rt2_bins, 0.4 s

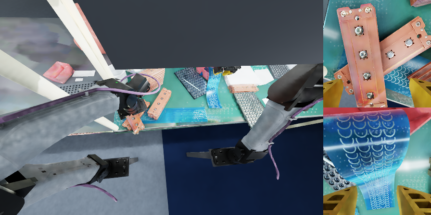R 446 -335 135, 13 -1 -99, -10 -99 -1, 43. L 254 177 90, 24 11 -97, 36 -93 -2, 77. Camera 44 71 557, 42 -8 -90, -8 -100 5

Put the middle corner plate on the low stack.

0 122 94 128 126 126 71 114 127 133 127 128 127 135 46
